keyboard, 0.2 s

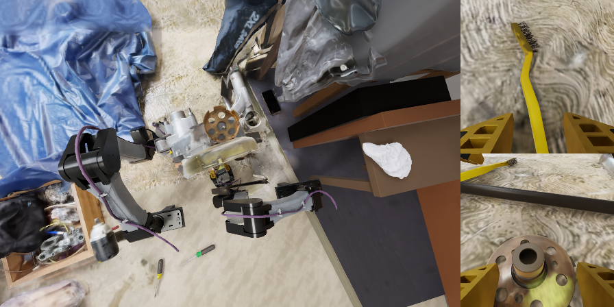R 10 814 -7, -40 39 83, 90 -3 44, 63. L -236 814 171, 48 70 53, 87 -27 -42, 38. Camera 849, 9 99 9, 100 -9 0

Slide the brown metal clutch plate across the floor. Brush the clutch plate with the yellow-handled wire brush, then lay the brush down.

R> d1 f6 w9 e1 x1 L> d5 f6 w3 e1 x1
